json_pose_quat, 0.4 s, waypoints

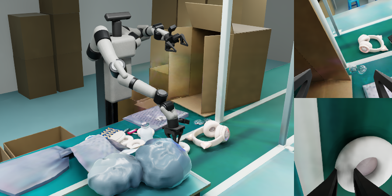R 610 -113 26, 17 1 -99, 98 7 17, 22. L 280 261 415, 93 -3 -37, -14 -95 -28, 89. Camera 1647 -1211 818, -71 62 -34, 66 75 0
{"right": {"position": [0.610, -0.113, 0.026], "rotation": [0.058, 0.678, 0.730, 0.061], "gripper": 0.022}, "left": {"position": [0.280, 0.261, 0.415], "rotation": [0.077, -0.815, 0.138, -0.558], "gripper": 0.089}}

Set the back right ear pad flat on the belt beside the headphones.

{"right": {"position": [0.614, -0.112, 0.020], "rotation": [0.061, 0.678, 0.730, 0.063], "gripper": 0.000}}
